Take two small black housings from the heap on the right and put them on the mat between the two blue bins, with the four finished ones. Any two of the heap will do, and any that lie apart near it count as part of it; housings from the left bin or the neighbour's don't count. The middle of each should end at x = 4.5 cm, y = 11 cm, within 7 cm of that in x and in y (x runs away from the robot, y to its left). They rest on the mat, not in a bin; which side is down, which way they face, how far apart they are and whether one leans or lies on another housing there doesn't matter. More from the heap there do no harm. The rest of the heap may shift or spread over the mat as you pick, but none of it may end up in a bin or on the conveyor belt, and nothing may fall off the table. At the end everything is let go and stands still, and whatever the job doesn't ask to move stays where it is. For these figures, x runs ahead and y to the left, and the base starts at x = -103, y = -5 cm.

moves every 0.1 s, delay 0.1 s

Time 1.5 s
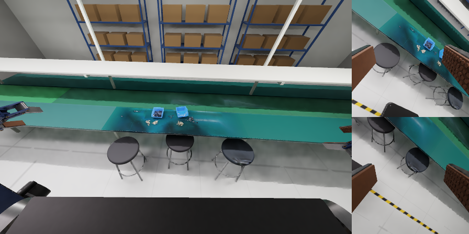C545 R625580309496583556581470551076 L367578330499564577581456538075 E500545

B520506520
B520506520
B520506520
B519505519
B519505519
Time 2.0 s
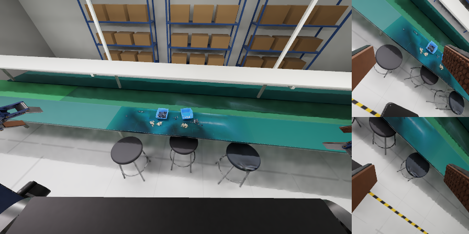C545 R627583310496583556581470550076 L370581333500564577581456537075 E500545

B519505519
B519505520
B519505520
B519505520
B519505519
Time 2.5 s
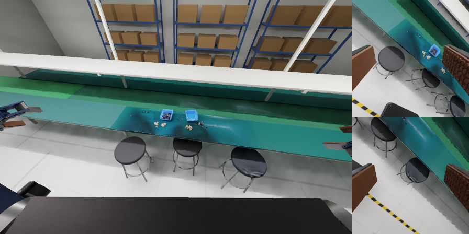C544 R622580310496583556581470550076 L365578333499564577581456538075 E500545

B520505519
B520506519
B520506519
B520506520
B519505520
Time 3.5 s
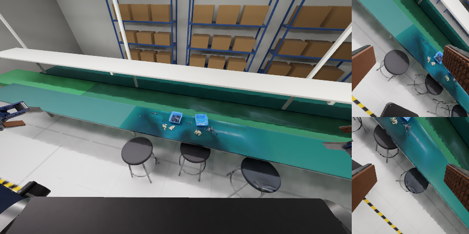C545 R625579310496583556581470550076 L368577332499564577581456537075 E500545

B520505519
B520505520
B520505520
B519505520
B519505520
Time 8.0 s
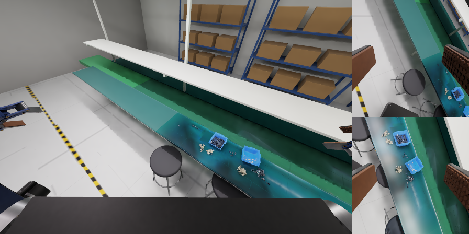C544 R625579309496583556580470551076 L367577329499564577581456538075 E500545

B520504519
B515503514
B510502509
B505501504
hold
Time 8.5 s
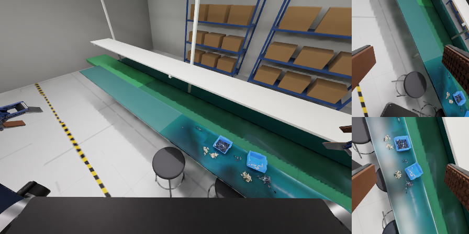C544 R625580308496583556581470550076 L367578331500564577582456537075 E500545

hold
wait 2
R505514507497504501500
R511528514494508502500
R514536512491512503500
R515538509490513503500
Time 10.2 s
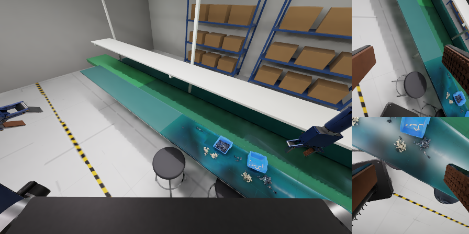C544 R649642325500600502598500478076 L367578331500564577582456537075 E500545

R524566492
R524566490
R524566488
R524566487
R523566486
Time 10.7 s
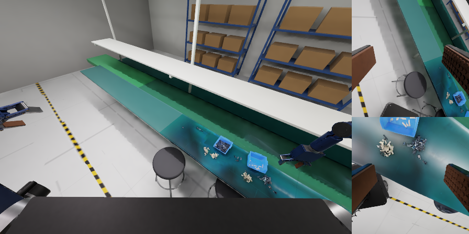C544 R662676323500600502597500477076 L367578331500564577582456537075 E500545

R522565486
R517554488
R513544489
R506524494
R501507496
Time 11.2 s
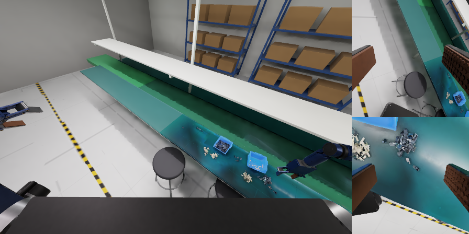C544 R672704317500600500597500477076 L367578331500564577582456537075 E500545

hold
hold
hold
R501510494500491500460
R503520487500482500460
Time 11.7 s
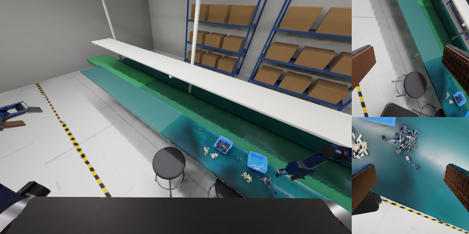C544 R673705318500600501599500483067 L367578331500564577582456537075 E500545

R503525483499477500468
R502525483499474500488
R502524484500473500500
R502524485500474500500
R502526487499474500500
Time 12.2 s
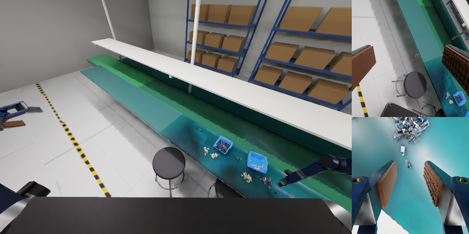C544 R674716311500600501596500527034 L367578331500564577582456537075 E500545

R501528488499473500500
R500526491500478500500
R498525493500484501500
R499514497500492501500
R499504498
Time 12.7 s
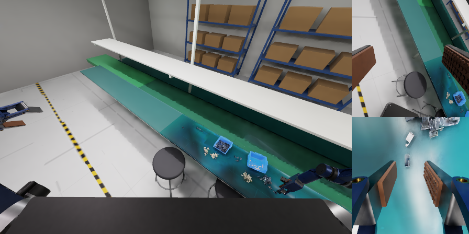C544 R674729307499600501578500563034 L367578331500564577582456537075 E500545

hold
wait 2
R500510498500499499500
R500519497499497500500
R498521497
R499520498
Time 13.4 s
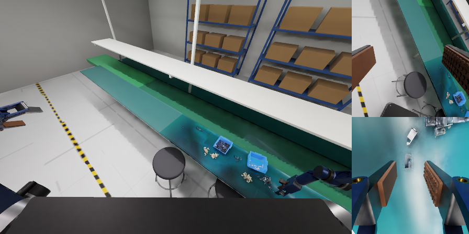C544 R675734306500600500576500565034 L367578331500564577582456537075 E500545

R498516498
R499512499
R500506500
hold
hold
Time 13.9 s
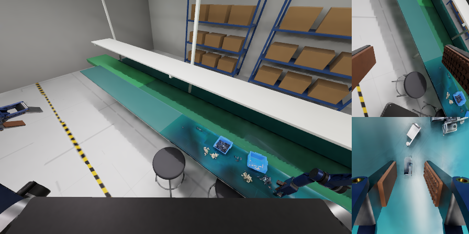C544 R675740306499600500576500565034 L367578331500564577582456537075 E500545

hold
R499500500500500500473
R499500500500500500473
R500500500500500500482
hold
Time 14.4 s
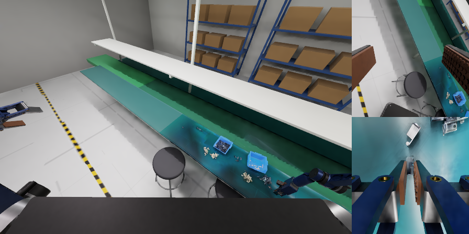C544 R675740306500600500576500565008 L367578331500564577582456537075 E500545

hold
hold
R500490500
R500481500
R503472501
R503467501
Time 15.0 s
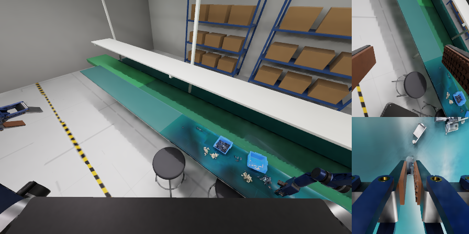C544 R673735304499600499576502565008 L367578331500564577582456537075 E500545

R503480501
R502494501
hold
hold
hold
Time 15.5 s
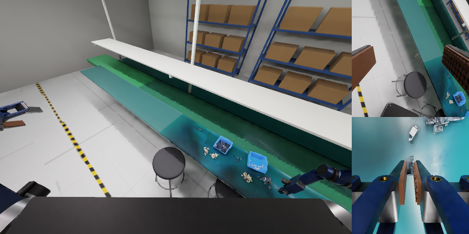C544 R675728305500600499576501565008 L367578331500564577582456537075 E500545

hold
R488500510501500499500
R475500519
R460500531504499499500
R451500539506499499500
R446500543507498499500
R445500545508498498500
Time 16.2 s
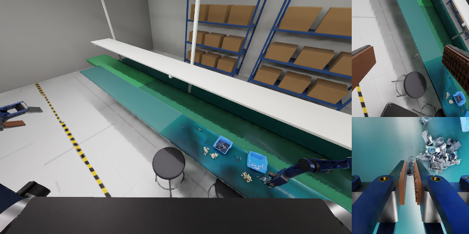C544 R658728318503600506577494563008 L367578331500564577582456537075 E500545

R445500547508497498500
R447500550508498499500
R460500555508499499500
R472500560508499498500
R486501558507499498500
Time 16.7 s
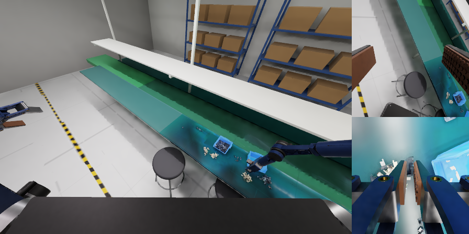C544 R634728344506598520576483563008 L367578331500564577582456537075 E500545

R495501555506499499500
R502502549505500499500
R503504544504500499500
R502508536
R501512531502501500500
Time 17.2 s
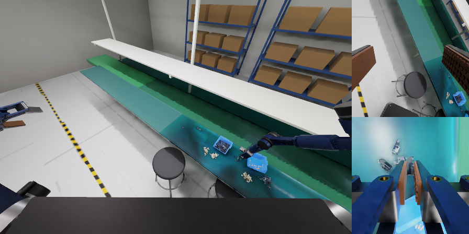C544 R634730371509595529574475562008 L367578331500564577582456537075 E500545

R500515521
R499518513
R498515507
R498513501
R499507499
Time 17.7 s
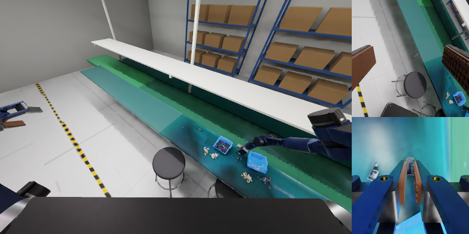C543 R635736381509595530575474561008 L367578331500564577582456537075 E500545

R499503499
hold
hold
hold
hold
R500500500500500500523
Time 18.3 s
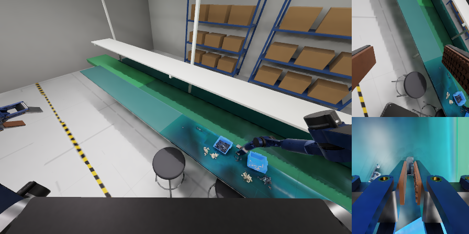C543 R634738380508595530575474561008 L367578331500564577582456537075 E500545

R500500500499500500523
R500500500500500500517
hold
hold
hold
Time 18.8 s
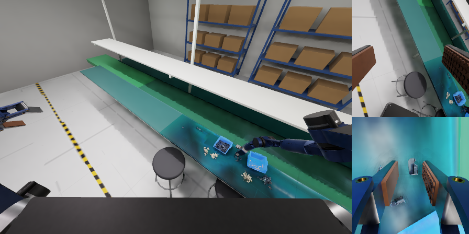C543 R633738380508595530575474561030 L367578331500564577582456537075 E500545

hold
R500490498
R500479497
R499472486499501500500
R495471473499502501500
R492481456497506502500
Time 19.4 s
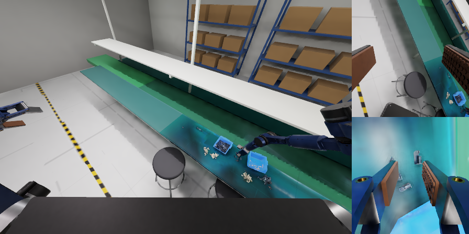C544 R632730374508596529577476559030 L367578331500564577582456537075 E500545

R489492443495511502500
R495498436494513503500
R503501433493515505500
R529502441493517505500
R547503450492518505500
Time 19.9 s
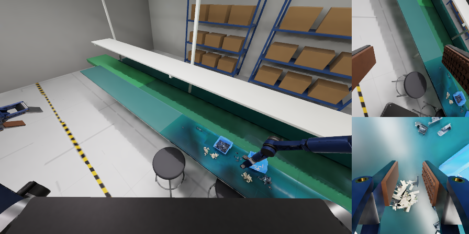C544 R632727341505599516591489539030 L367578331500564577582456537075 E500545

R559504455492518504500
R560504458493518504500
R557504461494516503500
R554503463495514502500
R541503470496510502500
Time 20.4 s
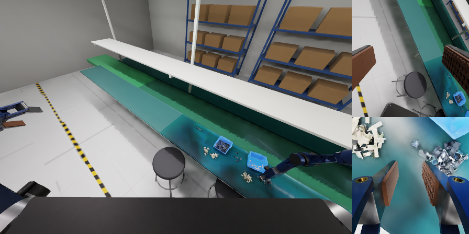C544 R657729322501600503599499514030 L367578331500564577582456537075 E500545

R532502478498506501500
R516501488
R505501495
hold
hold
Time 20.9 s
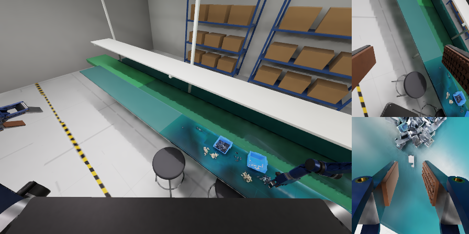C544 R668730313499600500600501507030 L367578331500564577582456537075 E500545

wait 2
R500508501
R501517502
R499519501
R498518499
R498514499
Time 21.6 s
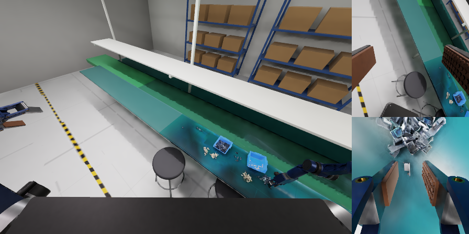C544 R669737315500600501600500507030 L367578331500564577582456537075 E500545

R499511499
R499506500
R499502500
hold
hold
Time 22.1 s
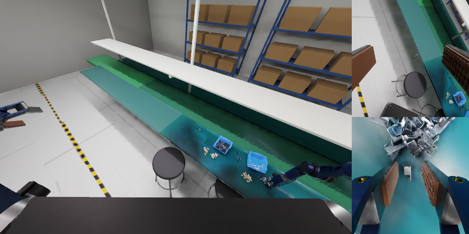C544 R669739315500600501600500507030 L367578331500564577582456537075 E500545

R500500499499500500477
R500500500499500500477
R500500501500500500485
hold
hold
